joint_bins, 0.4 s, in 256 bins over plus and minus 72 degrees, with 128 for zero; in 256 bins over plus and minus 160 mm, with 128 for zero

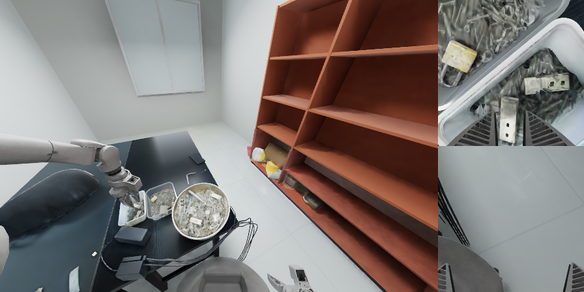R joints -105 -2 6 -117 1 -32 5, 203 -283 -177, 50 -2 -87, 0 -100 2, 119. L joints -69 71 157 -89 -11 -1 -52, 434 483 50, 0 0 -100, -99 17 0, 28. Base. Camera 48 23 675, 84 1 -54, 1 -100 0

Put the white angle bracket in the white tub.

128 128 128 128 128 128 128 253 118 132 131 124 130 129 120 63 128 128 128
